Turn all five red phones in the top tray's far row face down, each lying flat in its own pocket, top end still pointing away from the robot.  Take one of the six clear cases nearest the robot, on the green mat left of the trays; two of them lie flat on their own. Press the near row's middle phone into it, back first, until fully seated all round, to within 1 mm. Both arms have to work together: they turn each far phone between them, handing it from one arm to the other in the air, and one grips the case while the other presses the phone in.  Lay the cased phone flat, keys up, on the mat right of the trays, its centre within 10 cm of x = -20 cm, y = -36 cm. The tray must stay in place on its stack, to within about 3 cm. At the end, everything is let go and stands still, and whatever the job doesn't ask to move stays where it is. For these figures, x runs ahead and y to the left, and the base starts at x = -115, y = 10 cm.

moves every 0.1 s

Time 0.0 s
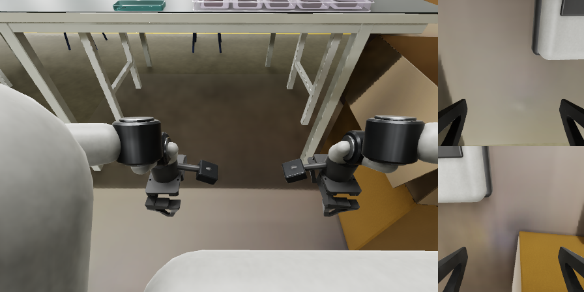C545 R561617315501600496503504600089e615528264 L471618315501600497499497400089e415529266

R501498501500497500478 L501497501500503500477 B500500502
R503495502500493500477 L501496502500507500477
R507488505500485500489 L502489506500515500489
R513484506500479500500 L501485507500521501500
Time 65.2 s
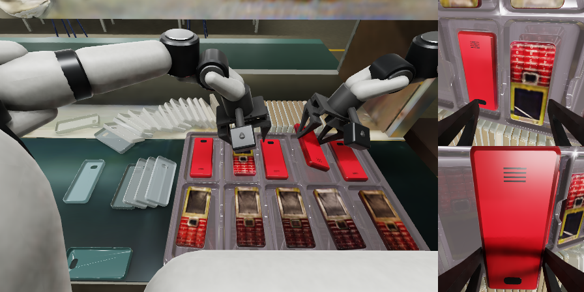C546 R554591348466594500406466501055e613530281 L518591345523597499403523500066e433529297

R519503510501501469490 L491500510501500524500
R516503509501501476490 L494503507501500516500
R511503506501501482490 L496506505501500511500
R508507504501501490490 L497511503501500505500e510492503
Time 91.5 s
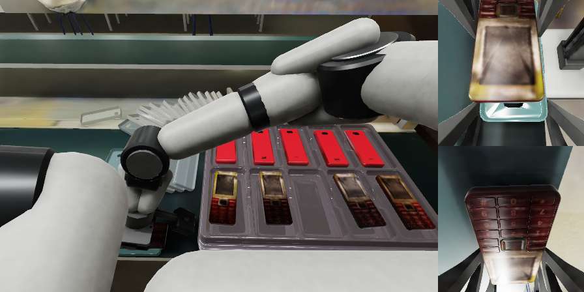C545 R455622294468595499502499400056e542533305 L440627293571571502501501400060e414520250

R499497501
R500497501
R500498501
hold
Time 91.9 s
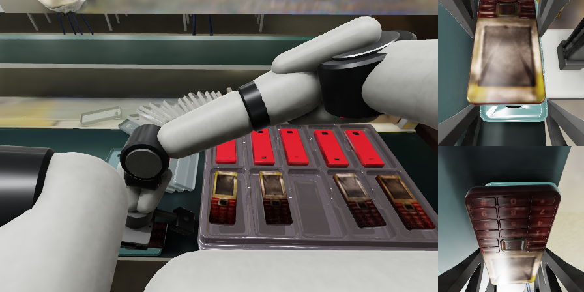C545 R455621294467594499502499400056e542533305 L440627293571571502501501400060e414520250

hold
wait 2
R500499499
R499499499500500499490
R499499498500500498490
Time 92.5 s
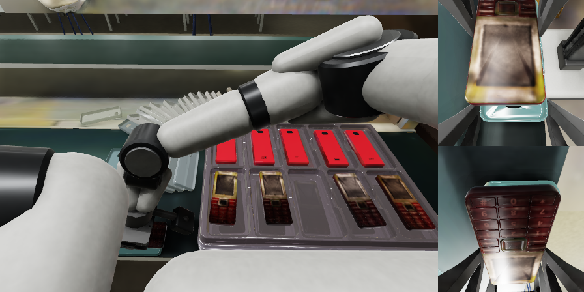C545 R455621293468595499501499400056e542532305 L440627293571571502501501400060e414520250

R500500498500500497490
R498500498500500496490
R498500498500500496490
R498499498
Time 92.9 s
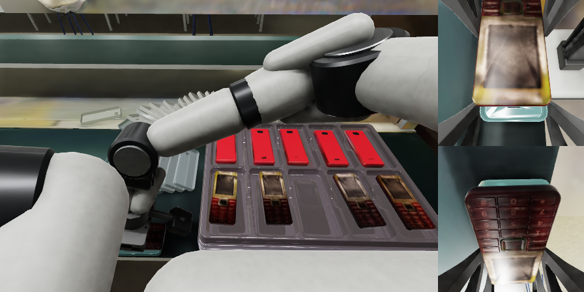C545 R455620292472596498501499400056e539532304 L440627293571571502501501400060e414520250

R499500498
hold
hold
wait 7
R500500500500501499490
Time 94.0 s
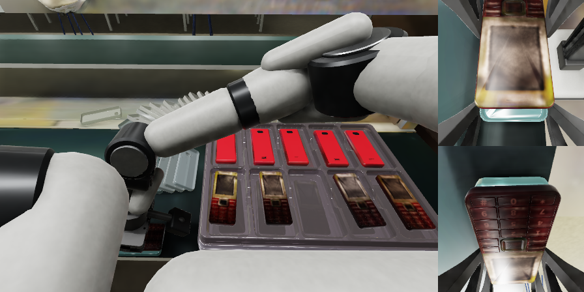C545 R455620292473596499501499400056e538531304 L440627293571571502501501400060e414520250

hold
R499501500
hold
R498503500
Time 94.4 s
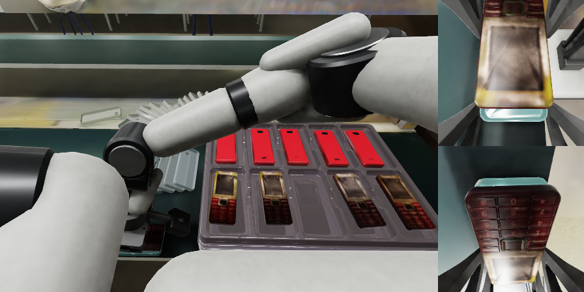C545 R454621292473596499500499400056e538532304 L440627293571571502501501400060e414520250

R497504500
R496505500
R496505499
R497506499
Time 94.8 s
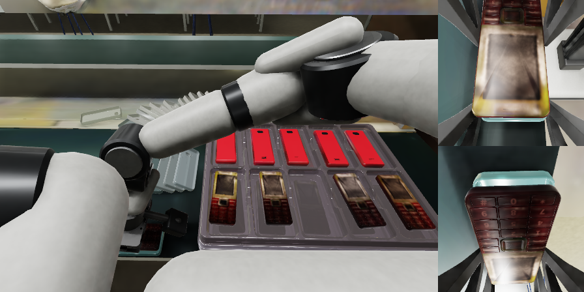C545 R453621293473596499500499400056e536532304 L440627293571571502501501400060e414520250

R499506500
R499505500
R499505500
R500504500
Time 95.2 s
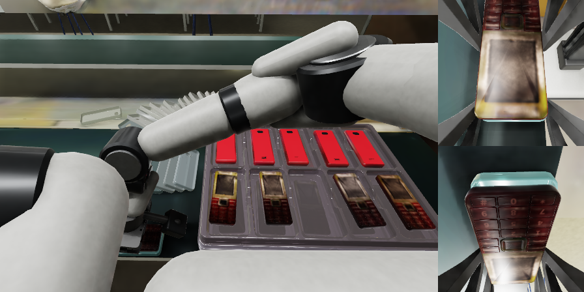C545 R453623293473596500500500400056e536533303 L440627293571571502501501400060e414520250

R500503499
hold
hold
hold
hold
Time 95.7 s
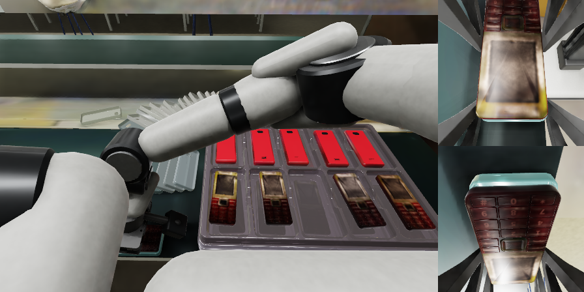C545 R453623292473596500500500400055e536533303 L440627293571571502501501400060e414520250

hold
hold
hold
R500500500500500499514
R500500500500500499508
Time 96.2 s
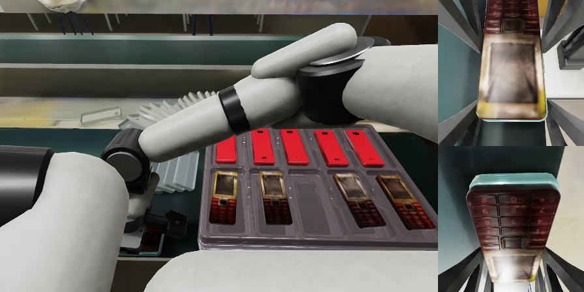C545 R452623293473596500500500400061e536534303 L440627293571571502501501400060e414520250

R500500499500500500505
hold
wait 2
R500497500
R500494500500499501500
